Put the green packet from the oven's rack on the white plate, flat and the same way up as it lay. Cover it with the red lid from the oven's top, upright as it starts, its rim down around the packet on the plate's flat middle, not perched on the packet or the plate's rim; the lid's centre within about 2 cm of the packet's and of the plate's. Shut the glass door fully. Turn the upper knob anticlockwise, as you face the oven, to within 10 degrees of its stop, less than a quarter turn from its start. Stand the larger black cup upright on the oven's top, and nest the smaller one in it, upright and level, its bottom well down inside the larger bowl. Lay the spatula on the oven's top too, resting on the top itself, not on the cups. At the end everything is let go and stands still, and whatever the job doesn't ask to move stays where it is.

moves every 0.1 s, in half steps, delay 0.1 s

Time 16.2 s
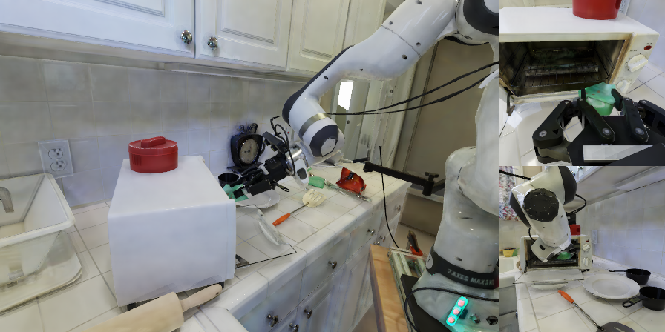C518 R489574419414546479475498597050e608460383

R503462521494496507490
R500462516494496507490
R497462512494494507490
R495460511494494507490
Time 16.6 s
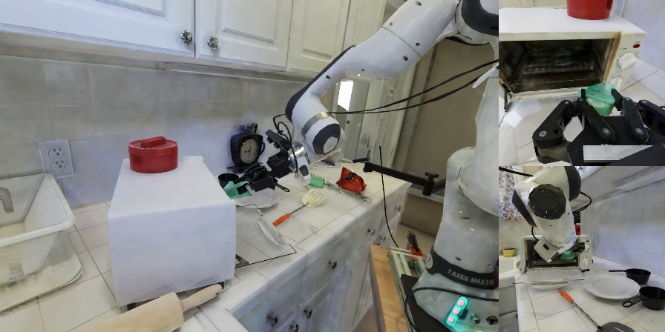C518 R491574423414546479475498597050e609460383

R495460513494496507490
R494460515494496507490
R491462510494496509490
R488464505494496509490
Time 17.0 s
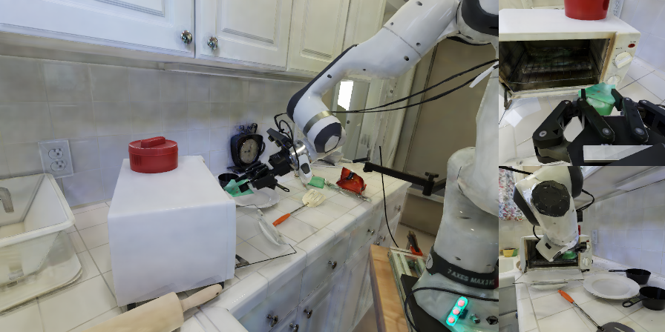C518 R492573425414546478475499597050e610460384

R487466501494494507490
R486468499496494507490
R486468499496494507490
R486468499496496507490
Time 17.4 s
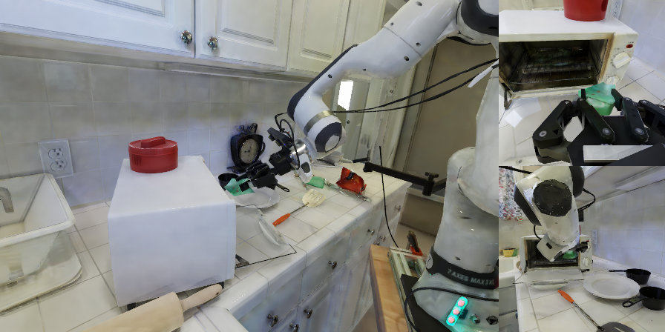C518 R492572425414545477474499597050e610460384

R489472502497496505490
R494480501
R498490500
hold
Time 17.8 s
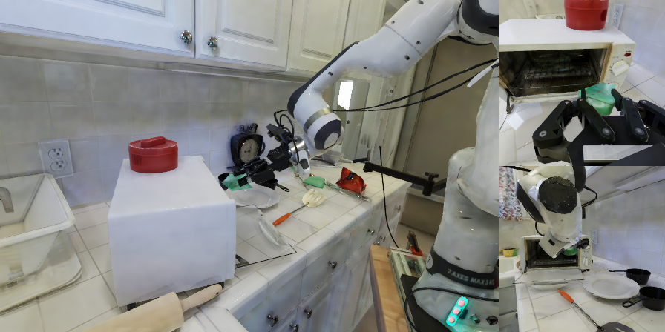C518 R491568425413542476473500596050e610460384

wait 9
R504514526500504498490e488504507
R514542596502514492490e461514532
R534580683503526486490e431530566
R557618752503534480490e406548599
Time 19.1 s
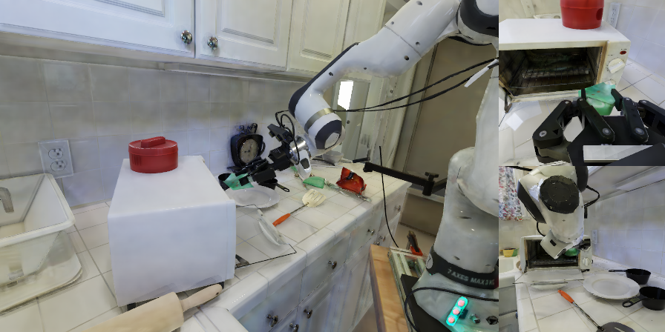C518 R494571434413544480478500597050e608461387

R540602703502526484490e415544587
R542610691502524484490e417554595
R526592640501516488490e434548579
R509562593502510492490e452538554
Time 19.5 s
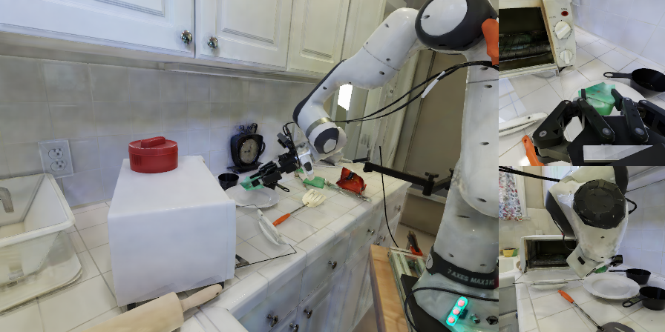C518 R505585464414551493493501600049e601465397

R496536552503504497490
R484516525
R483506512
R485502511
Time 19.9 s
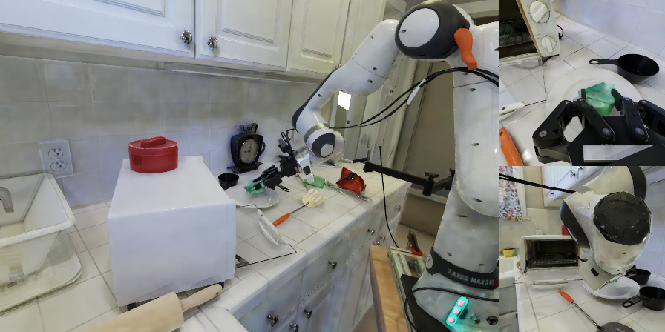C518 R506590469415553495495501600049e597468401

R486504507
R488506505
R491508504
R494506501
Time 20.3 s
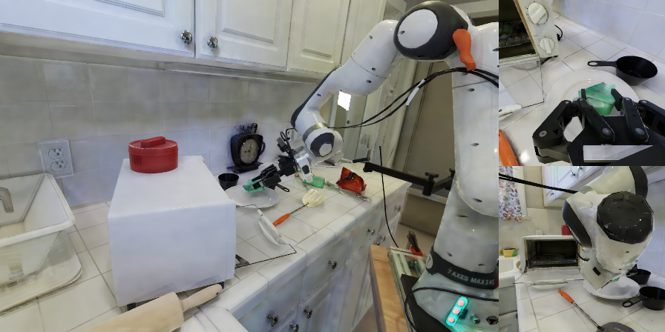C518 R505589470415553495495500600049e596469402

R496504501
hold
hold
hold
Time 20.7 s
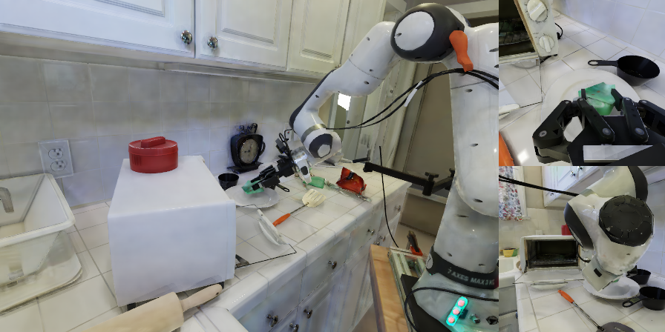C518 R504590470415553495494500600049e595469402

hold
hold
R500512500
R500528502
R500548502
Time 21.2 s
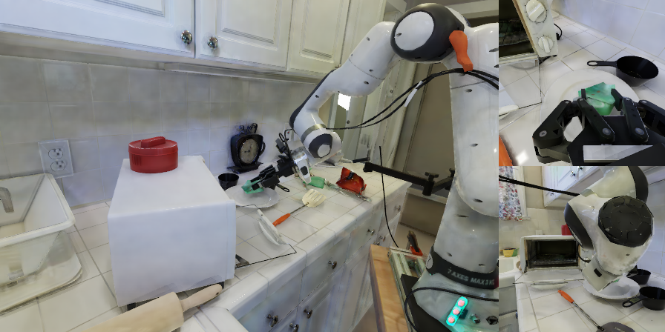C518 R504591471415553496495499600049e595470403

R498564501
R498552501
R497534503
R497514505
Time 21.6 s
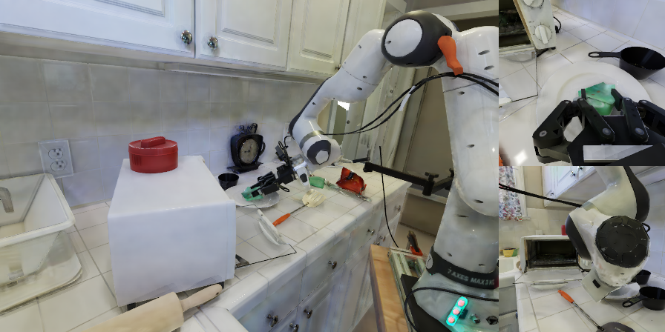C518 R504599470415553496495500600049e592472405

R497500505
R499500504
hold
R501502502498500500517
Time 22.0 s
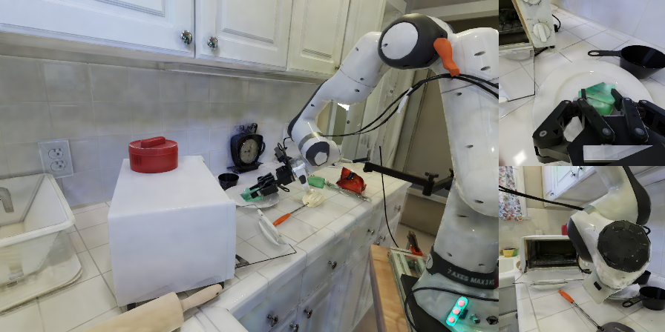C518 R504598471415553496495500600049e591473406

R502502500498500500517
R502502500500500500517
R502500500500500500511
hold
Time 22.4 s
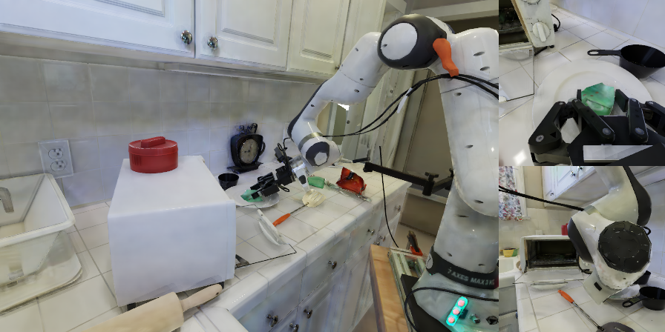C518 R504599471415553496495500600066e591473406

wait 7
R513482499
R525464500
R543434500
R560406498
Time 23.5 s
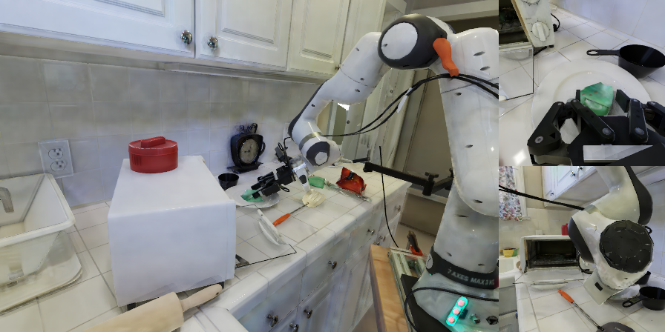C518 R505597472415553496494499600066e593471405

R572386493
R576374485
R561368478
R543366473
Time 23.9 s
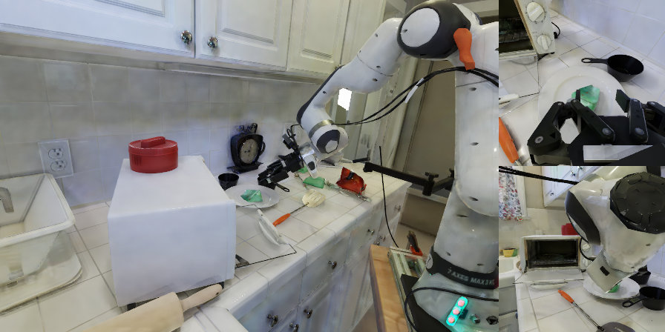C518 R513582475415553496494497600066e602466400

R528404470494502499500
R521444472494502499500
R520480476495502497500
R517502479495502495500
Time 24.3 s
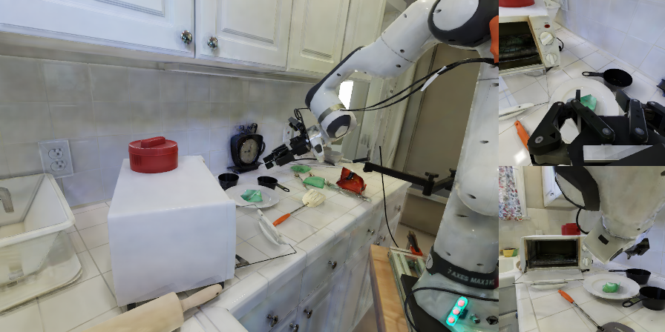C518 R514569474414551495493498600066e610462393

R516506483495504495500
R513502487497504495500
R511498490
R506492491
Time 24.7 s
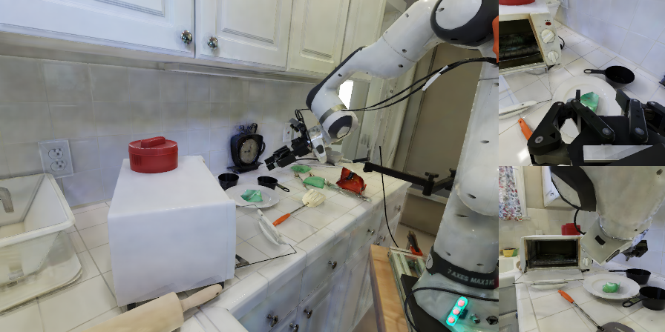C518 R516571472415553495494500600066e611461392

R502492492
R501494496
hold
hold
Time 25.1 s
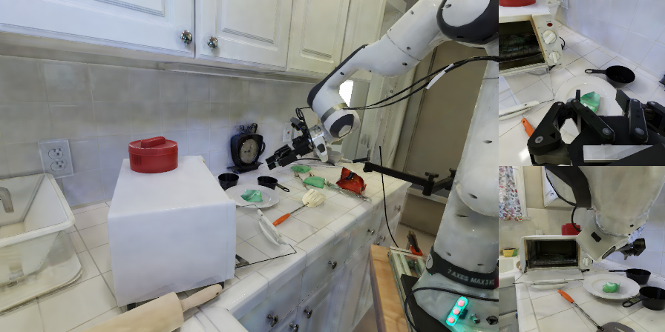C518 R516570471416553496495500600066e612461391

hold
R500504502
R498502501
R498502501
R498502501
R498502501
R499502504
R499502504
R405460459500486510500e480504499
R214362320496456532500e446508483
R225366327496458532500e448508483
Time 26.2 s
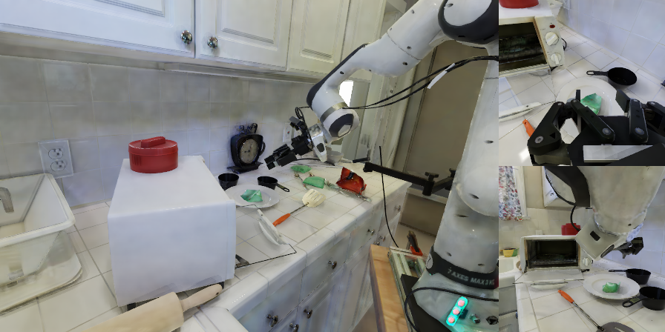C518 R507565465414549490488499599066e611461390

R293402370497472522500e457508490
R243352261488458532500e441512482
R314386326487470528500e450512492
R358416371489478522500e458510496
